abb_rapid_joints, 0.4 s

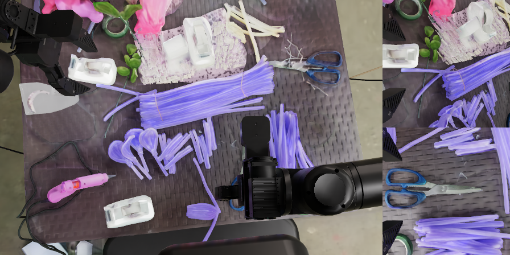R joints -47 -51 90 -141 -131 -7 -88, 192 -104 36, 0 0 -100, -8 -100 0, 93. L joints -50 44 -47 -78 -6 9 -89, 480 204 80, -11 -41 -91, -97 25 0, 78. Camera 155 23 1055, 18 -2 -98, -10 -99 0
T_ROB_R: MoveAbsJ [-46.8,-51.3,89.8,-141.2,-131.0,-6.9,-88.4], vmax, fine, tool0;
T_ROB_R: g_MoveTo 93.1;
T_ROB_L: MoveAbsJ [-49.8,43.9,-47.0,-78.4,-6.4,9.0,-89.0], vmax, fine, tool0;
T_ROB_L: g_MoveTo 77.8;

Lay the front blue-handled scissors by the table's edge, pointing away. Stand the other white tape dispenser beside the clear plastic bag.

T_ROB_R: MoveAbsJ [-52.1,-50.2,95.7,-141.5,-131.9,-11.5,-86.8], vmax, fine, tool0;
T_ROB_R: g_MoveTo 93.6;
T_ROB_L: MoveAbsJ [-52.1,41.7,-47.9,-73.2,-7.0,5.5,-89.8], vmax, fine, tool0;
T_ROB_L: g_MoveTo 78.3;
